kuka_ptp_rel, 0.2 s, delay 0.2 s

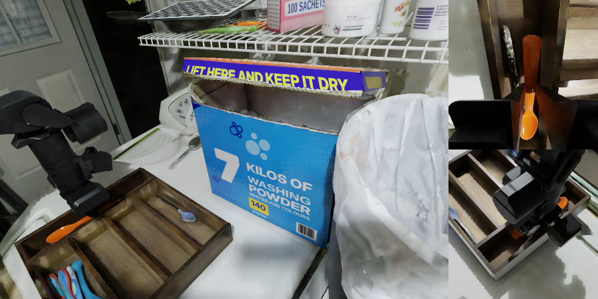R joints 1 122 116 -83 7 3, 413 -16 44, 2 -12 -99, -4 -99 12, 14. Camera 332 -523 437, 59 59 -55, 65 -75 -11

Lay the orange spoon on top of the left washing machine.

PTP_REL {A1 0.13, A2 -0.58, A3 1.20, A4 -0.53, A5 -0.01, A6 0.12}
GRIP(9.5)
